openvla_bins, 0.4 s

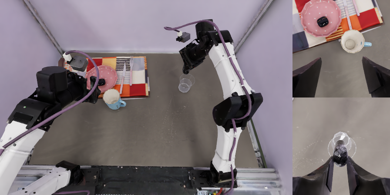R 207 -153 761, -26 6 96, 79 -56 25, 25. L -229 -35 619, 21 -42 89, 97 23 -12, 79. Camera 801, 0 -45 -89

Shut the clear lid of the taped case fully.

130 128 128 127 130 128 29 128 128 129 127 128 128 229
